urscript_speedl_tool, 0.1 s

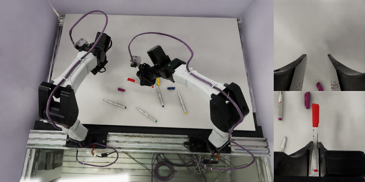R 19 797 293, -69 73 2, 24 20 95, 9. L -217 787 373, -43 84 32, 63 3 77, 44. Camera 880, -1 96 30, 100 1 0

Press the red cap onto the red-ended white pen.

speedl(in_tool([0.027, 0.029, 0.064, 0.00, -0.23, -0.56]), a=5) # right
rq_move(255) # right
speedl(in_tool([0.000, 0.000, 0.000, 0.03, -0.02, -0.02]), a=5) # left
rq_move(121) # left
